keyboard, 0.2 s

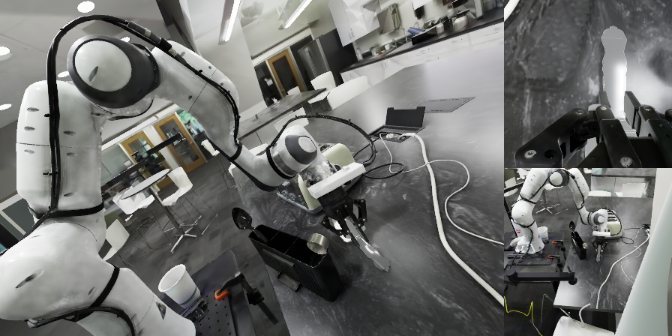R 73 452 448, 8 86 -51, -99 -1 -17, 22. Camera 473, -16 30 94, 88 48 0

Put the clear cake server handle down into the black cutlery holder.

> a1 r19 x22
